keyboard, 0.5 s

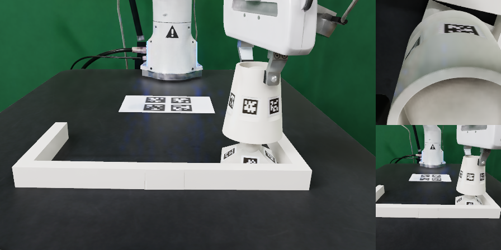R 100 99 497, 0 100 0, 25 0 -97, 63. Camera 249, 1 35 94, 100 -3 0

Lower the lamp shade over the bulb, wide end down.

> r3 z16
